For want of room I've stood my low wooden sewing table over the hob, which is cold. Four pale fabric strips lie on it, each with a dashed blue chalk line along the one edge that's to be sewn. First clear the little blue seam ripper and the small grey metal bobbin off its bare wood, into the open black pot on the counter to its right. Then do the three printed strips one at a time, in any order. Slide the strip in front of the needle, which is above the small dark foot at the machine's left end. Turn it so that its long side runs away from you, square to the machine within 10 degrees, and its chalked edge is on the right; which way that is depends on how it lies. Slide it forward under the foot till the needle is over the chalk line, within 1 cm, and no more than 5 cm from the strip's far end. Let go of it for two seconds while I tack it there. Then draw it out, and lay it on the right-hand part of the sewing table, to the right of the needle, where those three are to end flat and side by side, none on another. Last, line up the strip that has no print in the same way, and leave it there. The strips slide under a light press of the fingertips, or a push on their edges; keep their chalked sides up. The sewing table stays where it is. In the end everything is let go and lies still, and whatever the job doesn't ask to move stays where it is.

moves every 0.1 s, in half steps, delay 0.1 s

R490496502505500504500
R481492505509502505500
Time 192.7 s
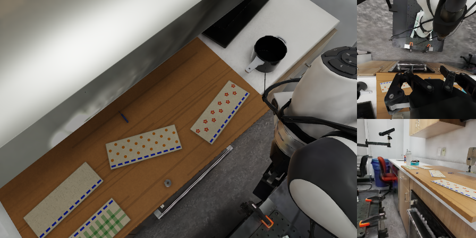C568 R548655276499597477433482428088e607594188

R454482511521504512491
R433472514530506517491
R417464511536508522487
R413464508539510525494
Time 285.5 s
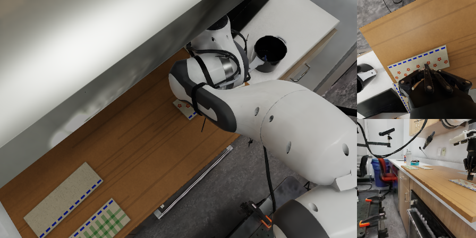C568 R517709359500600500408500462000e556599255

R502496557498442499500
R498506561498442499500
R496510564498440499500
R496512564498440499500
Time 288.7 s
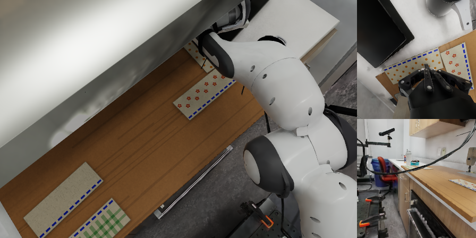C568 R524709401501600500526500403000e557634287

R490510502
R493506502
R494500500
R494498498
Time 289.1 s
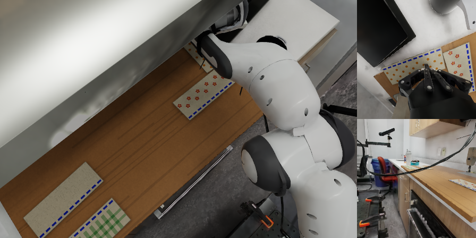C568 R523711402501600500528500404000e557637287

R495496496
R497498497
hold
hold
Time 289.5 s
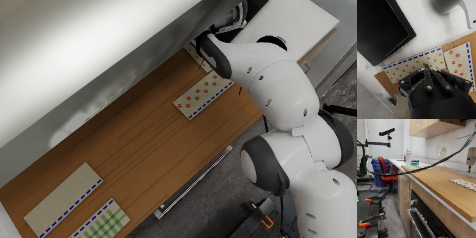C568 R522711402501600500529500404000e557637288

hold
hold
hold
R504500498
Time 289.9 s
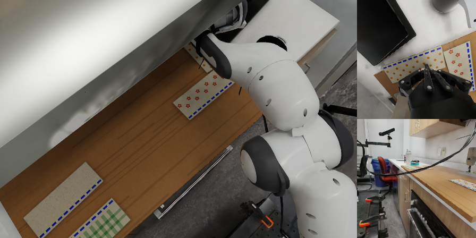C568 R522711402500600500528500404000e557637288

hold
hold
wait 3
R500510497
R500522497
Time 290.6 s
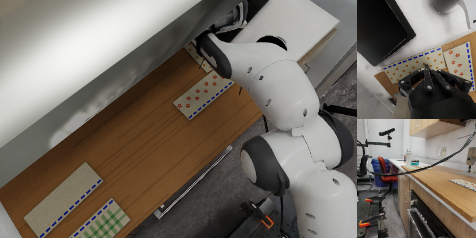C568 R522711402500600500528500404000e557637288

R501538498
R500550503
R498552506
R496552507
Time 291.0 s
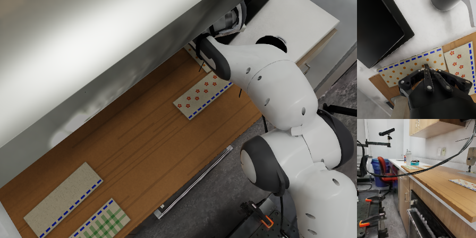C568 R522715401501600498528498404000e557637288

R496548507
R498548506
R498546506
R498544506
